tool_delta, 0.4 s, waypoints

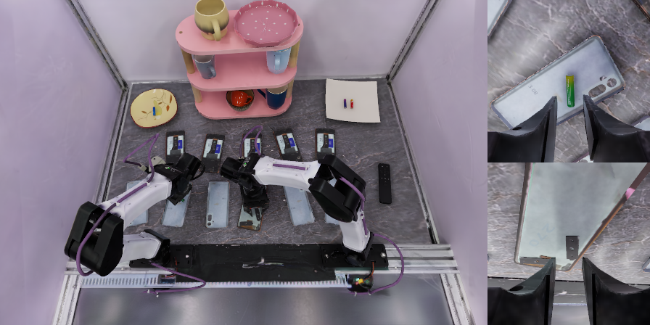R 0 956 311, 2 100 0, 99 -2 16, 28. L -271 944 369, -42 85 33, 63 1 78, 28. Camera 989, -4 89 46, 100 4 0

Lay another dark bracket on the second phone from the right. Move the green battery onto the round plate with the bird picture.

R501505512500499499501 L489500512500499500501
